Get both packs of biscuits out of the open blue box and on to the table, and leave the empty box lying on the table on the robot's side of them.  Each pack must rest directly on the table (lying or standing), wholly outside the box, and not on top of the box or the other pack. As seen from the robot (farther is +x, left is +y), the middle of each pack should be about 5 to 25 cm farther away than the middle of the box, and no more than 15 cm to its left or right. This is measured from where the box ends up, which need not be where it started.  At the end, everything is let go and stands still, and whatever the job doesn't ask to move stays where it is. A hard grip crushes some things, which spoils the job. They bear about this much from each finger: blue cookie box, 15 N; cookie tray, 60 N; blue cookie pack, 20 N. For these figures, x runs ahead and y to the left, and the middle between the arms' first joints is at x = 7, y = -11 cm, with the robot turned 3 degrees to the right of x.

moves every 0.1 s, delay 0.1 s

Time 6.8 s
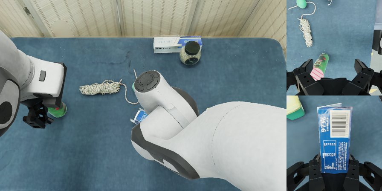C568 R524697295528595487458500409046e549553232 L439637298500600504496504400085e433556176

R488481506492500484500
R487480507492500484500
R491482507493500484500
R489483506493500485500
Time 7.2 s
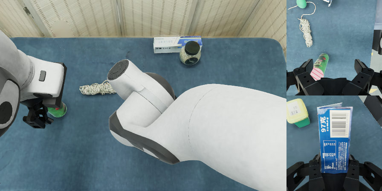C568 R521690297547585478458500409046e545556238 L439637298500600504496504400085e433556176

R496490502496500491500
R505496499498501497500
R520501492
R525500488
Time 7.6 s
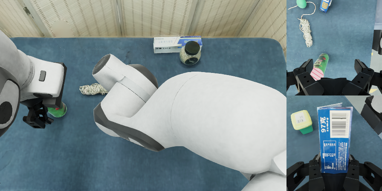C568 R521686297557578473457500410046e542558242 L439637298500600504496504400085e433556176

R528500485
R530500484
R520501490
R520500491
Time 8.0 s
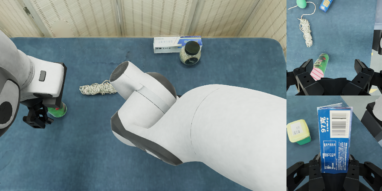C568 R532686291556578473457500410046e546554236 L439637298500600504496504400085e433556176

R524499488
R522500489
R522500490
R523500489
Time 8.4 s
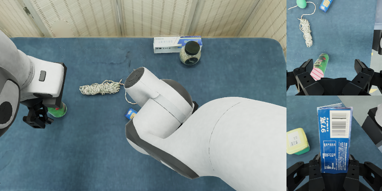C568 R541686287556578473457500410046e549552230 L439637298500600504496504400085e433556176

R522500490
R522501490
R524500488
R521500489
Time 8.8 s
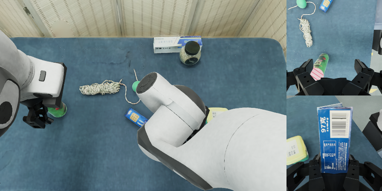C568 R550686283556578473457500410046e551550225 L439637298500600504496504400085e433556176

R519498489501499502500
R514496488
R519495485501500502500
R512497492
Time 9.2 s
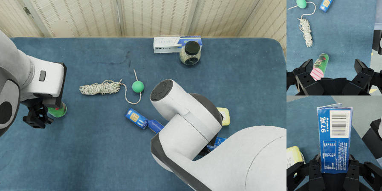C568 R558685278555579474458500409046e553548217 L439637298500600504496504400085e433556176

R505497493501500503500
R502497491501500503500
R504496488502500504500
R503496490502500503500
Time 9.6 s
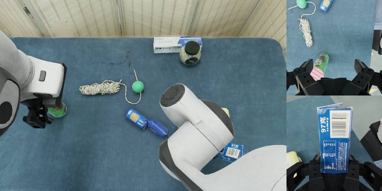C568 R561683275553581475457500409046e555548210 L439637298500600504496504400085e433556176

R502498492501500503500
R501498493
R502498493501500503500
R501497493
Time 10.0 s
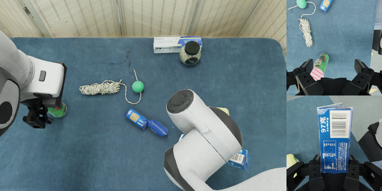C568 R562682272550583477457500409046e556547203 L439637298500600504496504400085e433556176

R501497495
R500499497
hold
hold
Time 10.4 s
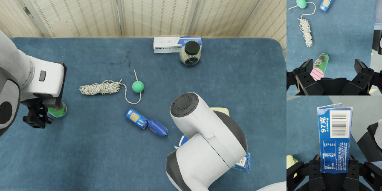C568 R563682270549584478458501409046e557548198 L439637298500600504496504400085e433556176

hold
R486503493501500505500
R472506486503500509500
R475505486504499507500
R476506492504500506500
R471509500504501508500
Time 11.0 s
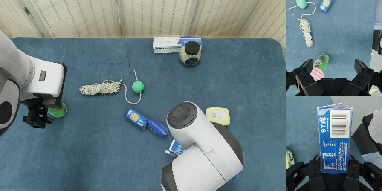C568 R554683266541589481458500409046e558548193 L439637298500600504496504400085e433556176

R463511501504500509500
R464512500504500508500
R465513503504500509500
R466514504504500509500
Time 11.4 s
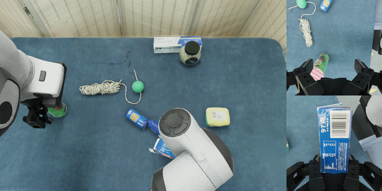C568 R540687267530595487458500409046e558548195 L439637298500600504496504400085e433556176

R467515504504500508500
R466515505504500508500
R466516506504500509500
R468518507504500509500
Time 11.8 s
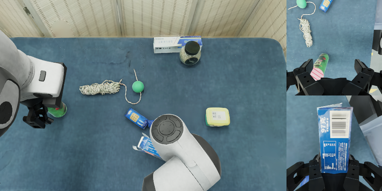C568 R526693269518598492458500409046e555548203 L439637298500600504496504400085e433556176

R469520507504500509500
R472519506503501508500
R481512504502501505500
R488511503501500503500
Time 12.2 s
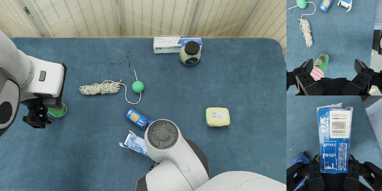C568 R515701271506600497458500409046e551548214 L439637298500600504496504400085e433556176

R491513502502500503500
R491516503501500503500
R493513502501500502500
R495508503
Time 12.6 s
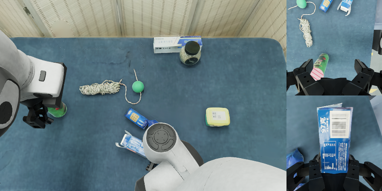C568 R511706272502600499458500409046e547550222 L439637298500600504496504400085e433556176

R496507502501500502500
R497507501
R498507502
R499507500
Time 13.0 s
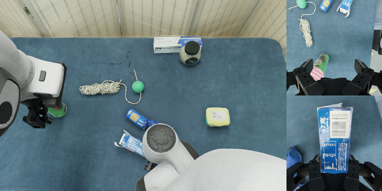C568 R510709272500600499458499409046e546551227 L439637298500600504496504400085e433556176

R499507501
R499505500
R499501501
hold
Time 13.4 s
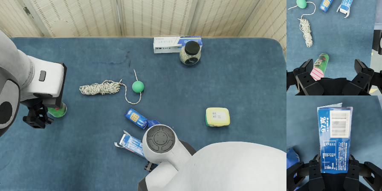C568 R509711273500600499458500409046e545552229 L439637298500600504496504400085e433556176

hold
hold
R500500500500500500520
R500500500500500500520
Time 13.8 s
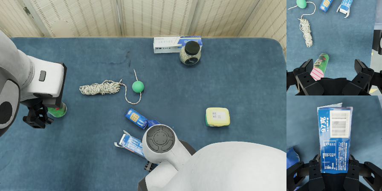C568 R509711273500600499458500409047e545552229 L439637298500600504496504400085e433556176

R500497500500500500518
R500494500500500500509
R500480500
R500468499
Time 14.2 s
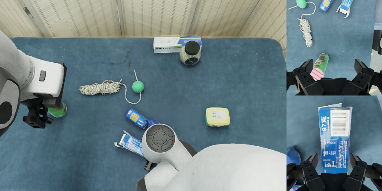C568 R509709273500600499458500409066e546551226 L439637298500600504496504400085e433556176

R501453498500500500519
R501448498500500500519
R501448498500500500516
R501452498500500500507
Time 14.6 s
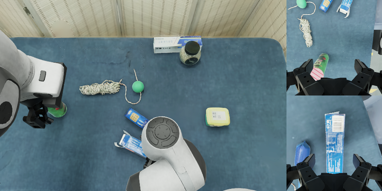C568 R509690273500600500457500409081e554548204 L439637298500600504496504400085e433556176

R501474499
R500493499
R500505499
R500502501
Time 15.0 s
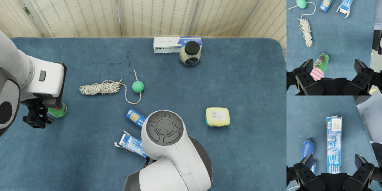C568 R509681273500600500457500410085e559548192 L439637298500600504496504400085e433556176

hold
hold
hold
hold
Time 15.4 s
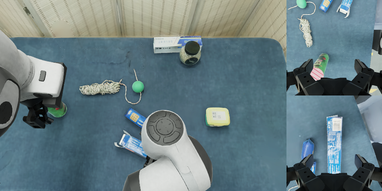C568 R509681273500600500457500409085e559548192 L439637298500600504496504400085e433556176

hold
hold
hold
hold
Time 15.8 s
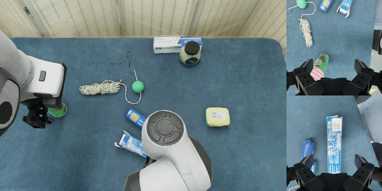C568 R509681273500600500457500409085e559548192 L439637298500600504496504400085e433556176

hold
hold
hold
hold
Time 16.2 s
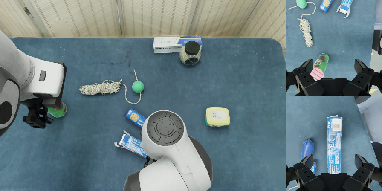C568 R509681273500600500457500409085e559548192 L439637298500600504496504400085e433556176

hold
hold
hold
hold
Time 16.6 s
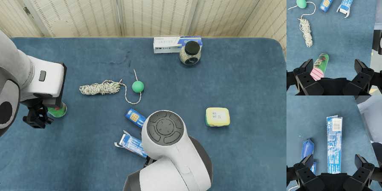C568 R509681273500600500457500409085e559548192 L439637298500600504496504400085e433556176

done
